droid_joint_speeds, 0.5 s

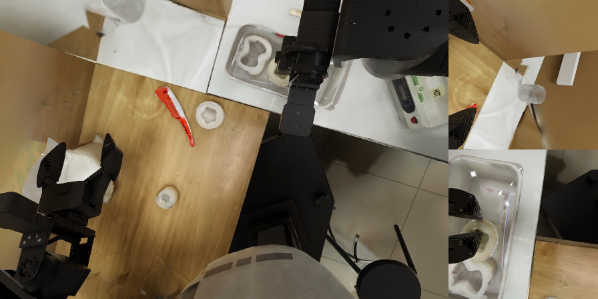R joints -70 -61 95 -118 23 1 74, 348 -208 75, 0 0 -100, 49 87 0, 18. L joints 24 23 19 -158 62 73 32, 367 221 197, 79 -13 -60, -17 -99 -1, 92. Camera 281 -103 700, -6 15 -99, -35 -93 -12

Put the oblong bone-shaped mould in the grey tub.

[0.03, 0.05, 0.02, 0.04, 0.03, 0.02, -0.03, 1.00, 0.00, 0.00, 0.00, 0.00, 0.00, 0.00, 0.00, 0.00]
